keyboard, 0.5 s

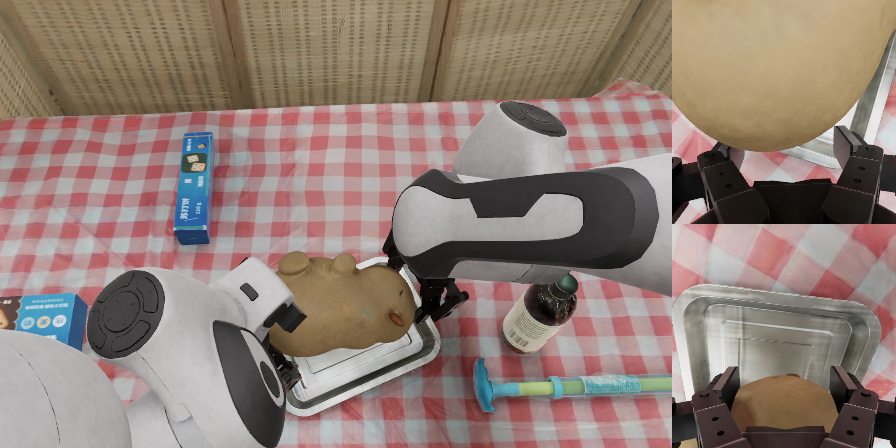R 100 694 303, -29 94 -16, 52 1 -86, 62. L -84 685 219, 23 95 21, 69 0 -72, 62. Camera 775, 0 85 52, 100 0 0

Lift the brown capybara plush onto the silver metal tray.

R> f1 L> x1
